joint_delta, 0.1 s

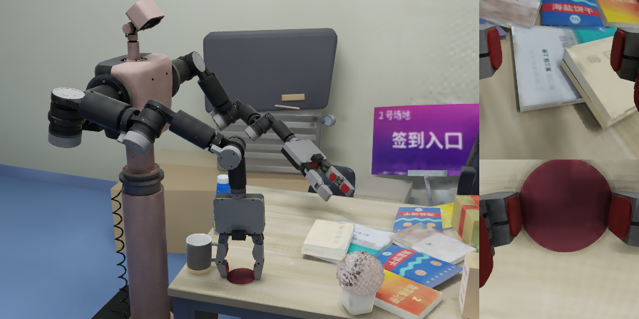R joints -13 86 133 21 -47 59 90, 495 -274 12, 5 1 -100, -98 -16 -5, 81. L joints -116 -74 148 -82 5 29 -50, 702 151 139, 75 -46 -47, -47 -88 10, 106. Camera 993 -1679 931, -32 88 -34, 94 34 0

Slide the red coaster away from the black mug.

R502499499504498494502499
